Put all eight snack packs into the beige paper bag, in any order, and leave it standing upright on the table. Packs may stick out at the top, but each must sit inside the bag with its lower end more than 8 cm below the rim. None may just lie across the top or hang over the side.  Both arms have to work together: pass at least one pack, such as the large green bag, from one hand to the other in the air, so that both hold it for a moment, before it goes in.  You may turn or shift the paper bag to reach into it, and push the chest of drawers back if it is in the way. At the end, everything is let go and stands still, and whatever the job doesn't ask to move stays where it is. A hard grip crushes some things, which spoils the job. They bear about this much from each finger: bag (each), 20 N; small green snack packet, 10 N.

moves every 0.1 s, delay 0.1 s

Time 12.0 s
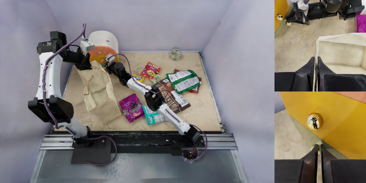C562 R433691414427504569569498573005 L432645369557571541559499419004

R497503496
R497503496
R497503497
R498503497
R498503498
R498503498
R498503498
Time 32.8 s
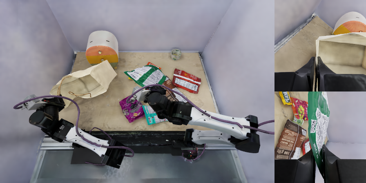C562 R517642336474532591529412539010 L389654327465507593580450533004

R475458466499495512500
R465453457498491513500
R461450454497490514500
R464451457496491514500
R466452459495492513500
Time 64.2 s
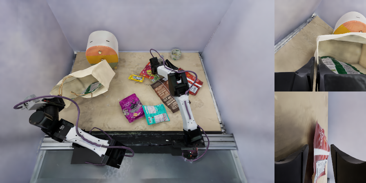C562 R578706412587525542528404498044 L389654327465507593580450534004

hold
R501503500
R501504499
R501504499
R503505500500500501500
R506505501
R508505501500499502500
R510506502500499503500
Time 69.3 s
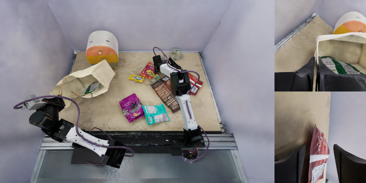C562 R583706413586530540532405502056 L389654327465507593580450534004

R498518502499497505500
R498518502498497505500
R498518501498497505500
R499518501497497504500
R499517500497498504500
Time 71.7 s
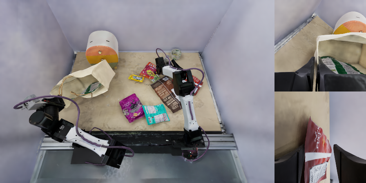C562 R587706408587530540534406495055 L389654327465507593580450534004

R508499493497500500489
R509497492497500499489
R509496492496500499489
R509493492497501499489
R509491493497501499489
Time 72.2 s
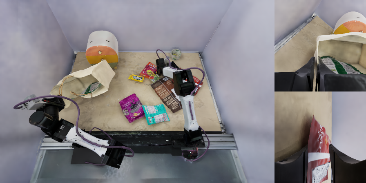C562 R588708407586531541535407496036 L389654327465507593580450534004

R509490492498501499489
R507488493499501498489
R506486494499501498489
R505484496500501498489
R504482497500501498490
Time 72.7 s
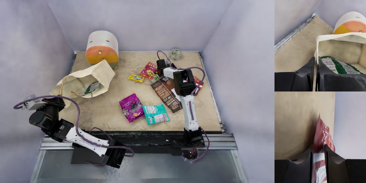C562 R589710406586533540536407499017 L389654327465507593580450534004

R504481497501501497492
R504481497501501498492
R504483498502502498493
R502485500503502499494
R502490500502501499495
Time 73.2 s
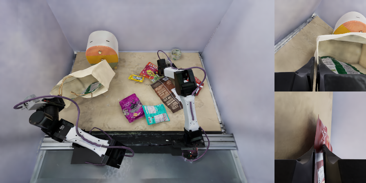C562 R590707405586532540535406499012 L389654327465507593580450534004

R500493500502501499495
R500494500
R500496500501501499504
R500497500
R499481500498499496500
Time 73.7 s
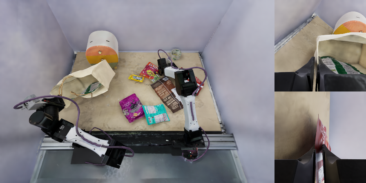C562 R590706405586531539535406498011 L389654327465507593580450534004

R499465500495498493500
R499449500492497491500
R499439500490497488500
R499435500488496486500
R499435500487496485500
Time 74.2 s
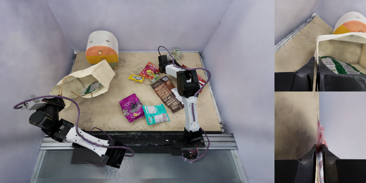C562 R591693405587528540529404503010 L389654327465507593580450534004

R499452501489497488500
R498467502492498491500
R497482503494499493500
R497489503495499495500
R497491503496500496500
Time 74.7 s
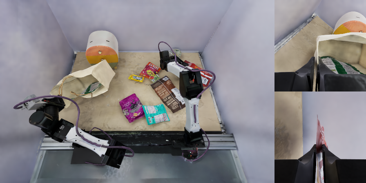C562 R591683405588524540522403510010 L389654327465507593580450534004

R496491503497500496500
R497493503498500497500
R497499501498500498500
R497504500497499499500
R497505500
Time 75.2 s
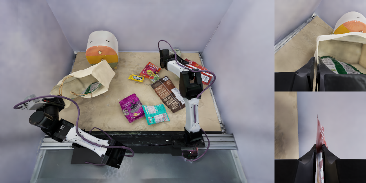C562 R591679406589522540519403512010 L389654327465507593580450534004

R498505501
R500505501
R500505501
R500505501
R500505501
R501505501
R501505501
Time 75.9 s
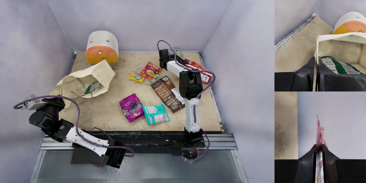C562 R590680406589522540519403513010 L389654327465507593580450534004

R501504501
R500502501
R500501500
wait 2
R488494496501497500500
R475487491501494500500
R463481486501491500500
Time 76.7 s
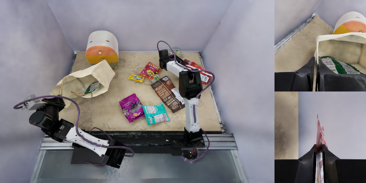C562 R587681405588523542518403515010 L389654327465507593580450534004

R465479484502491500500
R465472482503492501500
R468467481505493502500
R466466479504492503500
R474472480503494502500
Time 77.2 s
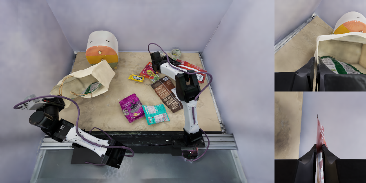C562 R573676403582523552517403516010 L389654327465507593580450534004

R470475478503493503500
R469478477503494503500
R467478475502493503500
R472479478502494503500
R472474478503494504500
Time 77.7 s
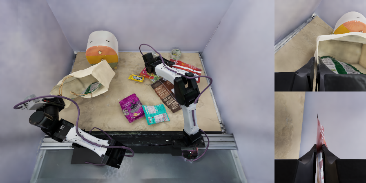C562 R557671397575525561517403518010 L389654327465507593580450534004

R471470478505495505500
R468467477505494506500
R471467480506495506500
R471467477506494506500
R473466476505495506500
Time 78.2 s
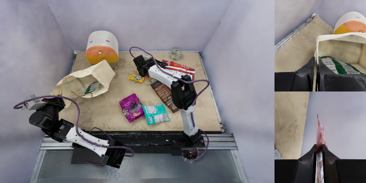C562 R545667392569526567519403518010 L389654327465507593580450534004

R471465474505494507500
R475466477505495507500
R475469475505495506500
R476469473504495506500
R473467472504494506500
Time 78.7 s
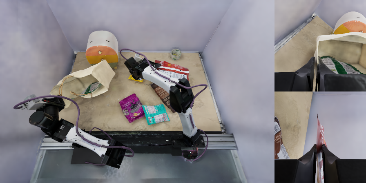C562 R532660386562527573522404517010 L389654327465507593580450534004

R477471475504495506500
R477474473503494505500
R479475473503494504500
R476474471503493505500
R479475474503494505500
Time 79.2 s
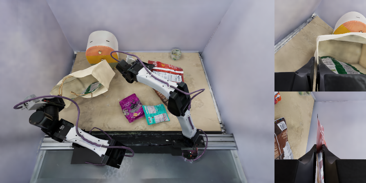C562 R520653377553528580526405517010 L389654327465507593580450534004

R478474473503493505500
R478475473503493504500
R475476471503492504500
R479479475503493503500
R477480475503492503500
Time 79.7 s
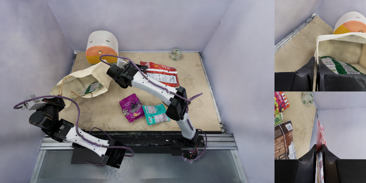C562 R507644368541528587530406516010 L389654327465507593580450534004

R477482476502492502500
R474478474503490502500
R477480477503492502500
R475483477503491500500
R474480478503490501500
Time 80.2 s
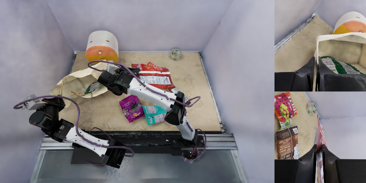C562 R496639359529528592533407518010 L389654327465507593580450534004

R471479476504489500500
R474482479504490500500
R473479478504490502500
R473476478505490503500
R470473476506489504500
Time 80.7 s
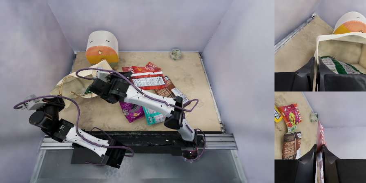C562 R484634351515526595531407521010 L389654327465507593580450534004

R474478479505490503500
R474476477505490503500
R475474477505490504500
R473470474506489505500
R476473477505490505500
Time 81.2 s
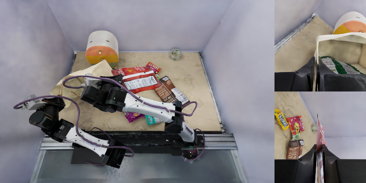C562 R470629341499523597529407522010 L389654327465507593580450534004

R476472475505489506500
R477470475505489506500
R475468472505488507500
R480471475504489507500
R479470472503488508500
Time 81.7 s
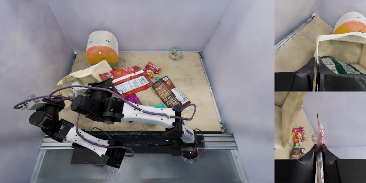C562 R460624332486518597529407522010 L389654327465507593580450534004

R479470471503487508500
R476468468503485509500
R479470471502486509500
R478470469502485510500
R478470468502484510500
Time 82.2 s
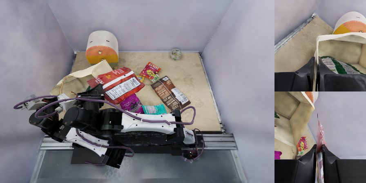C562 R451619321472514595530407522010 L389654327465507593580450534004

R475469465502483511500
R479472469501485510500
R479473467501484511500
R478474466500483511500
R474477461501481511500
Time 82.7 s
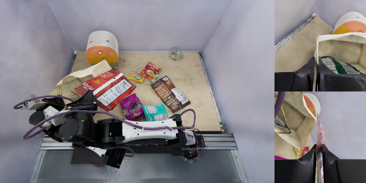C562 R444613309457509590533409525010 L389654327465507593580450534004

R478480467500483509500
R477480464500482510500
R476481463500482510500
R474480458500480511500
R478483466500483510500
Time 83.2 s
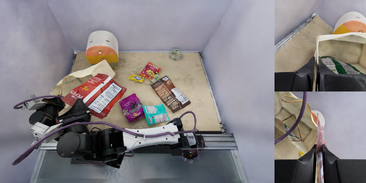C562 R436608295440505580535412532010 L389654327465507593580450534004

R477485462500482510500
R477487464500482510500
R478488463500482509500
R479490464500483508500
R480492467500483507500
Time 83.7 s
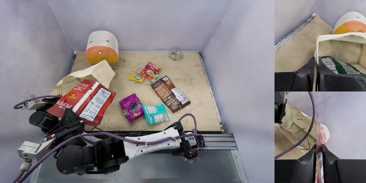C562 R432604284429501571537415537010 L389654327465507593580450534004

R481494472500485507500
R484493476500486507500
R486494479500487507500
R487496480500488505500
R488498480501488504500
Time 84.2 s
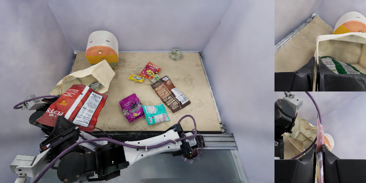C562 R428604278422498563536417542010 L389654327465507593580450534004

R489496481500489504500
R489496480500489505500
R491496483500490505500
R492496485500491504500
R493497488500492503500
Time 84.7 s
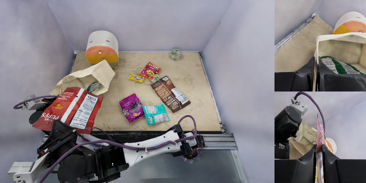C562 R426603275419496558535417544010 L389654327465507593580450534004

R495497490500493503500
R496497490500494503500
R496497491500494503500
R498495492500495503500
R500492494500496503500
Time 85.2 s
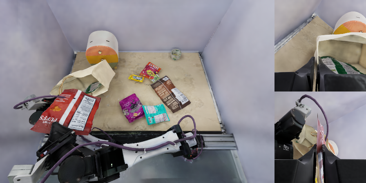C562 R424605273416496555533417545010 L389654327465507593580450534004

R503490498499498503500
R504490500
R505491502
R505492503
R505492503
R505492503
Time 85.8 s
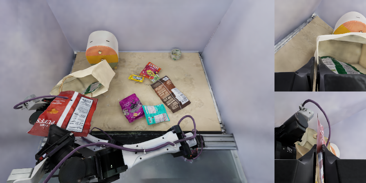C562 R423604272415495553534418546010 L389654327465507593580450534004

R504495502
R502498502
hold
R499502501
R499502500
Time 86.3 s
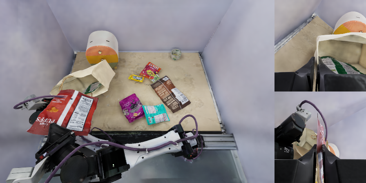C562 R424602272415494553535418546010 L389654327465507593580450534004

R499502500
R499502500
R499502500
R499502500
R499502500
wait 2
R501502512497502500500
R504503525494504500500
R504504536491501500500
R504504544488498499500
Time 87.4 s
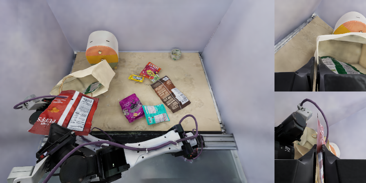C562 R424604275416497554534419548010 L389654327465507593580450534004

R503503548486495499500
R503504543485492499500
R499508536486488498500
R495513531488485497500
R494517528491483495500
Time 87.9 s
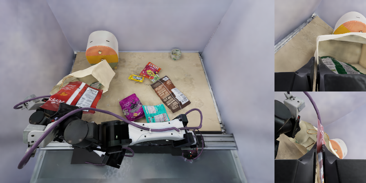C562 R425605294414506550530427561010 L389654327465507593580450534004

R494521528493483493500
R495528526495484491500
R494532523497485490500
R494536521498486490500
R495538520500488490500
